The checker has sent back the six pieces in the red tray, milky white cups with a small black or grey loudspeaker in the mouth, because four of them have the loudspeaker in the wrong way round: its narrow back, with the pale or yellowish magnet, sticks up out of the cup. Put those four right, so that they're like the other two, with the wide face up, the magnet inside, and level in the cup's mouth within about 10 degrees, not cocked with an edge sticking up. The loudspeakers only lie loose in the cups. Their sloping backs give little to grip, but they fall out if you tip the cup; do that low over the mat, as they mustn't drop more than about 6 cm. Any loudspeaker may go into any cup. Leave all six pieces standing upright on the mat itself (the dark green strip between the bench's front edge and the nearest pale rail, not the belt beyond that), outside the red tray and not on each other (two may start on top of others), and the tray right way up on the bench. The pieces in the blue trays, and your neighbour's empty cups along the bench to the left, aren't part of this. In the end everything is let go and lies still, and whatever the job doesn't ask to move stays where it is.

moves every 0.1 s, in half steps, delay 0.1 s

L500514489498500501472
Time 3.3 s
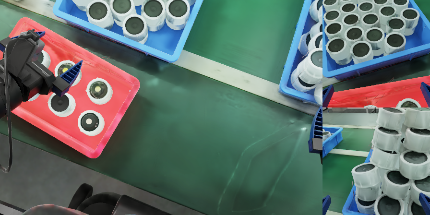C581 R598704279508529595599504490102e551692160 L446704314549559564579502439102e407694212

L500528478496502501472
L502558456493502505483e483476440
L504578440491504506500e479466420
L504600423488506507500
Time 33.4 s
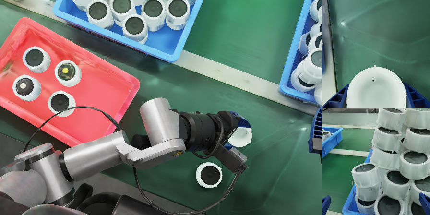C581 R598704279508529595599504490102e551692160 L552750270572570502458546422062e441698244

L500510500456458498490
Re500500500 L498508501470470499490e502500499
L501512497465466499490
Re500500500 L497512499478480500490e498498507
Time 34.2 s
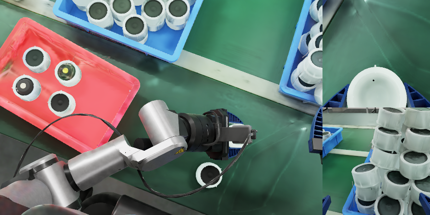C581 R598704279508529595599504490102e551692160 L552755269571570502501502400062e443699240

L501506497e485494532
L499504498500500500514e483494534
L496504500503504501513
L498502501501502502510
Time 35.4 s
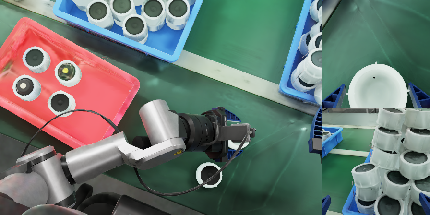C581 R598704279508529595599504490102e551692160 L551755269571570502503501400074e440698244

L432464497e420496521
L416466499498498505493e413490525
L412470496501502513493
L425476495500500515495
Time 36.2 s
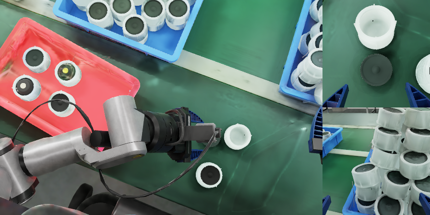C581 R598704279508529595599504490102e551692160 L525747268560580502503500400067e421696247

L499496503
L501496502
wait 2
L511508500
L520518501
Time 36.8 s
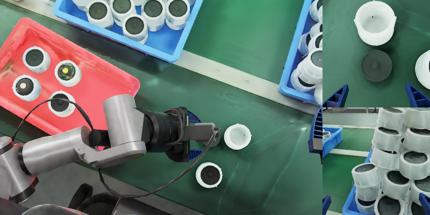C581 R598704279508529595599504490102e551692160 L524747269559580502503500400067e422696248

L532536500
L541548501
L536548499
L529540497
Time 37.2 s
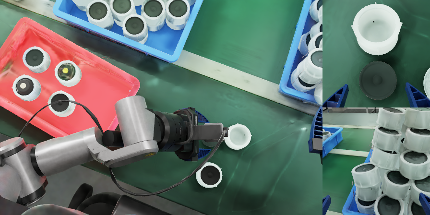C581 R598704279508529595599504490102e551692160 L531754269560580502503500400067e427697248

L518526497
L512512497
L504504500502500499468e500494515
L502502499502500499468e495494515
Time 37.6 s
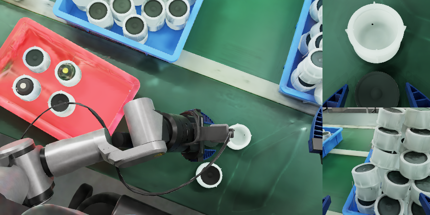C581 R598704279508529595599504490102e551692160 L534758269560580502504500400061e431697247

L497502499501502502480
L499500498500502500488
L500500500500500500488
L500502500500500500488
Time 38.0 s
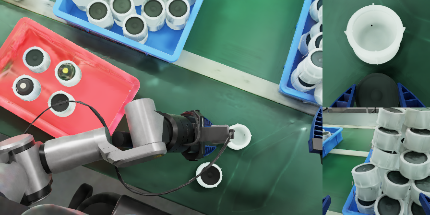C581 R598704279508529595599504490102e551692160 L534758269560580502503500400048e430697249

hold
hold
L499488498
L500474500
L506452500
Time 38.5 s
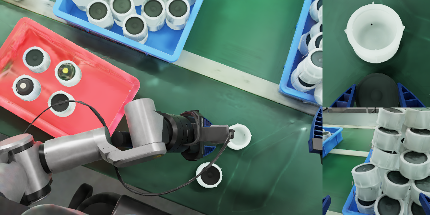C581 R598704279508529595599504490102e551692160 L534757269559581502503500400048e430697250

L510438503
L526446505
L541460505
L541478501e532488526
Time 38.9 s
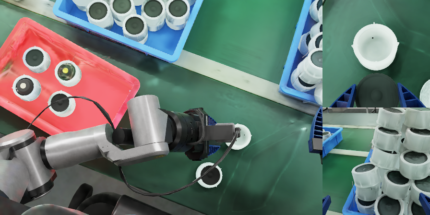C581 R598704279508529595599504490102e551692160 L537748268559581502503500400048e432696252

L531492503e524488527
L513500501
L507498502
L504498499
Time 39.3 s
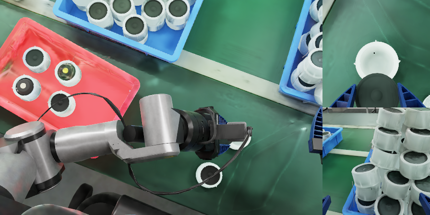C581 R598704279508529595599504490102e551692160 L541746269559580502503500400048e436694255

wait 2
L514498499
L528498500
L543502500
L552508501
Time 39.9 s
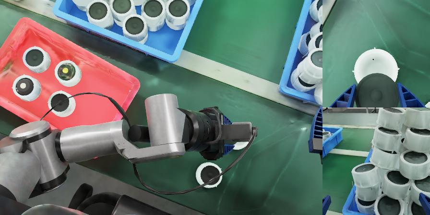C581 R598704279508529595599504490102e551692160 L545746269560580502503500400048e439694256

L539514502e533484524
L522520502e517482526
L504524505
L501520502
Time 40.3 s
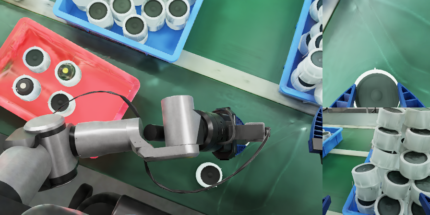C581 R598704279508529595599504490102e551692160 L552750269560580502503500400048e445691259

L500512500
L501506497e498490518
L499504498500500500514e498486522
L498502505503500501513
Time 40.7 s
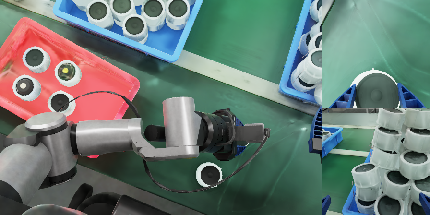C581 R598704279508529595599504490102e551692160 L552751268560580502503500400049e446691260

L499502503500500500509
L497502503
L493490503e493488520
L486478503e486486525
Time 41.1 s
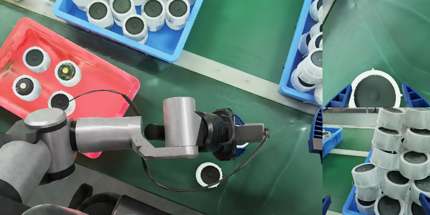C581 R598704279508529595599504490102e551692160 L552751269560580502504499400059e445689262

L483458500502502499515
L480444497502500499515
L483450500500500500509
L490462502
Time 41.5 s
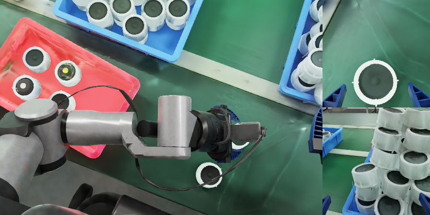C581 R598704279508529595599504490102e551692160 L548744269559581502503500400073e441688266

L494480502
L500490500
hold
hold
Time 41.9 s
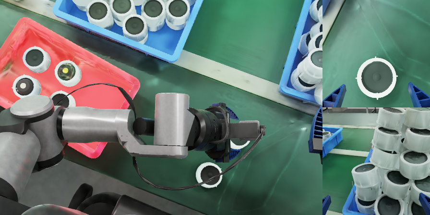C581 R598704279508529595599504490102e551692160 L547740269559581502503500400074e439687267

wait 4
L483500505501494497500
L464500512501490497500
L423504524499480498500
L397502532500472496500
L372506535501468497500
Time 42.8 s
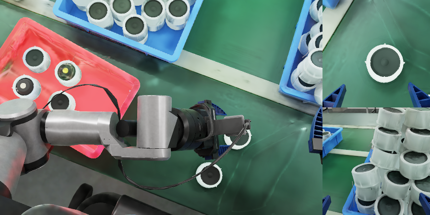C581 R598704279508529595599504490102e551692160 L534739274561579511517500401074e426688263

L364506536500466496500
L359504540500464496500e375494422
L356506539501462497500e384486412
L358506538501462497500
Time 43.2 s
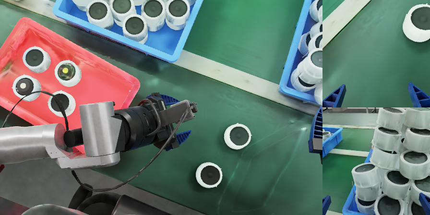C581 R598704279508529595599504490102e551692160 L510739281559577525538500407074e404687253

L356506537501464497500
L356504539503464497500
L354506538503462497500e429454397
L354506538502462499500e446458390
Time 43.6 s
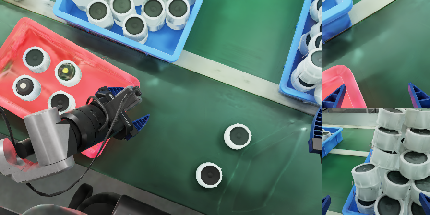C581 R598704279508529595599504490102e551692160 L482739290554574541561500420074e385678238

L352506539502460499500
L358506537503462497500
L353512536502464499500
L365520534503468501500e500482429
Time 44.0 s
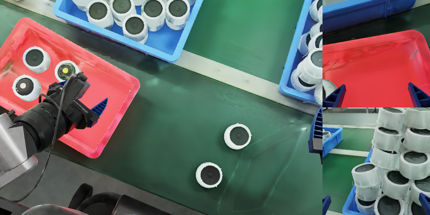C581 R598704279508529595599504490102e551692160 L455739299543571556580499439074e377670220

L381526532503470501500e513502435
L417524519500476500500
L446518510501486502500
L477510502500494500500
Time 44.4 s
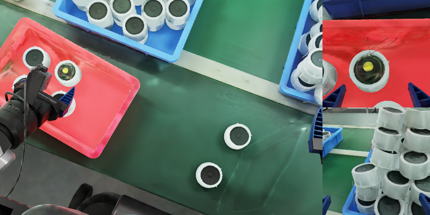C581 R598704279508529595599504490102e551692160 L435743304533570564589500454074e377668210

L488508498
L496504500
L496504500
L497504499
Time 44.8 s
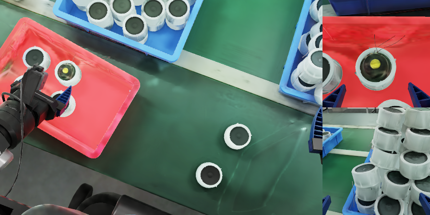C581 R598704279508529595599504490102e551692160 L433744305532570564590500456074e377668210

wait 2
L504512509
L509520518
L519532531
L524542540
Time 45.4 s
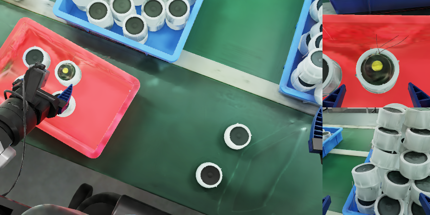C581 R598704279508529595599504490102e551692160 L434748308531570564590500456074e379672213

L524540538e534548525
L521532532e533542519
L512520521
L507510512
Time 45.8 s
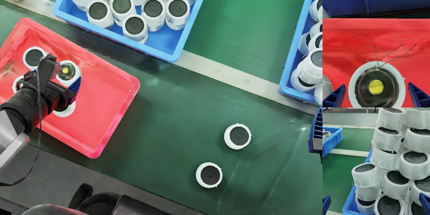C581 R598704279508529595599504490102e551692160 L437755314531570564590500456074e384679217

L506504504502500499473
L505500502502500499473
L504500500500502500483
L502500499500502500485
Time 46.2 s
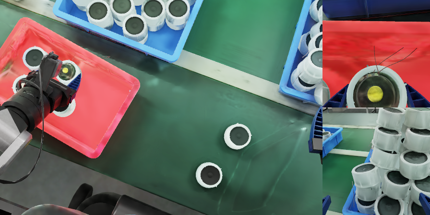C581 R598704279508529595599504490102e551692160 L438755315531570564590500456062e385680218

L502500499500500500485
L502500499500500500485
hold
hold
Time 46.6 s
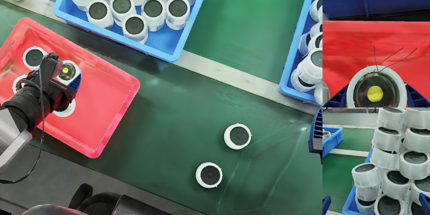C581 R598704279508529595599504490102e551692160 L438755315531570564590500456062e385680218

L500488500
L500476500
L498452501
L498436501
L499426503
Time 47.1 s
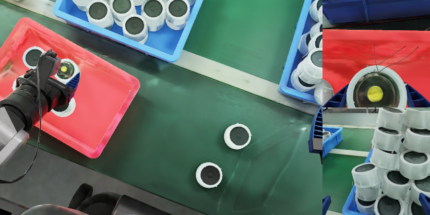C581 R598704279508529595599504490102e551692160 L438749315531570564590500456062e383678218

L501426502
L500444500e490486495
L498462501e495494493
L498482501
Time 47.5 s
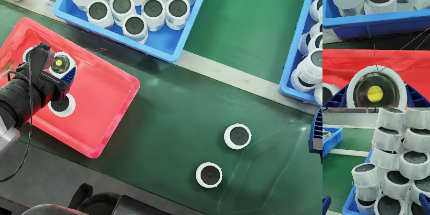C581 R598704279508529595599504490102e551692160 L438736315531570564590500456062e379673217

L499492503
hold
hold
L519498495500506500490
L539498489498510501490
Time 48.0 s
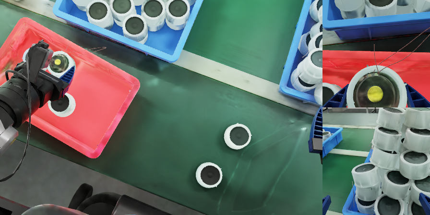C581 R598704279508529595599504490102e551692160 L438735315532570564590500455062e379673218

L582498479496522501490
L612498473496530501490
L638496468498536501490
L645496465499540503490
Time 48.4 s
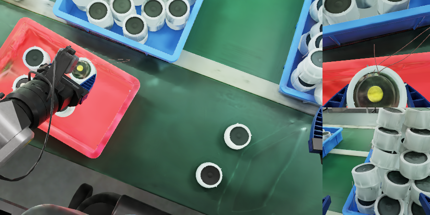C581 R598704279508529595599504490102e551692160 L455736310540573556581500442062e382677224

L651494462497540503490
L651494462497540503490e570552569
L651494464498540501490e583552569
L651496462496540501490
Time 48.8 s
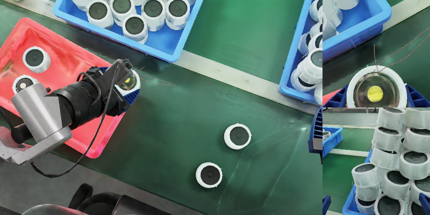C581 R598704279508529595599504490102e551692160 L484736302552575541562501421062e393685238

L649506463502546506490
L649516463507552508490
L634538463526572516490
L621550468545590521490e589490573
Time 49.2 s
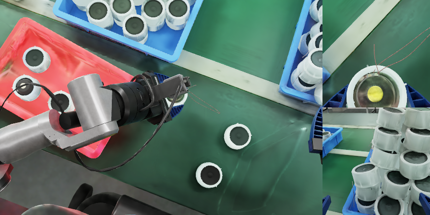C581 R598704279508529595599504490102e551692160 L513739294559577524529508405062e411690253

L582558479555596526490e566480564
L554556485561596523490
L522542496563592523490
L504526499563588523490
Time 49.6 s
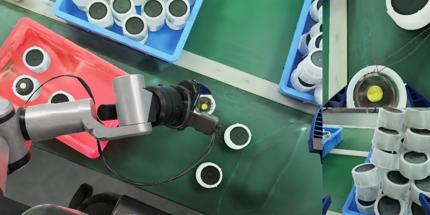C581 R598704279508529595599504490102e551692160 L528750289559579515459545420062e423686267

L500508504562588521490
L499502503562588521490
L498500505561588519490
L499500503561590519490
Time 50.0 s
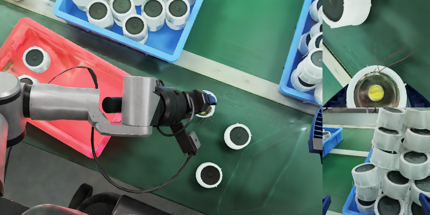C581 R598704279508529595599504490102e551692160 L528752290556582514419558488062e426676277

L500502504560590517490e518456534
L500502504560590515490e520460529
L497508503562586510490
L500512504563586503490
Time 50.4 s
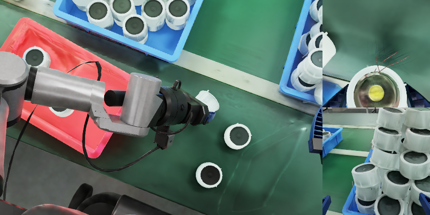C581 R598704279508529595599504490102e551692160 L528752290556582513432537563062e429668284

L498512501560572494490
L496510506556556484490
L493510498538532476490
L495508498521514472490
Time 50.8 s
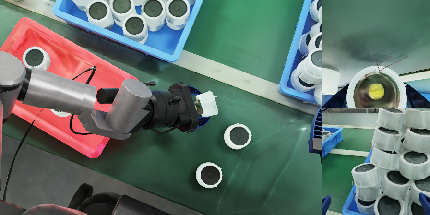C581 R598704279508529595599504490102e551692160 L529753291569570516473505596062e425669282

L494504500511504479490e450564434
L494506502503498486490
L500500500499498492490
hold
